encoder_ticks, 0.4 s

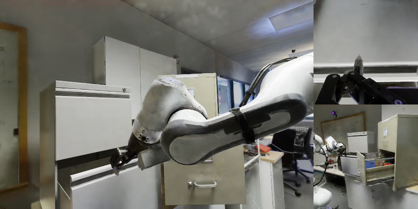R joints 10 -19 20 -125 -18 141 39, 533 272 341, 64 4 -77, -4 100 1, 79. Camera 46 514 542, 79 -62 4, -61 -79 -4
2162,1834,2273,622,1844,3656,2494,79

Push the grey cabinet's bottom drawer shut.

2150,1861,2262,577,1813,3759,2474,79
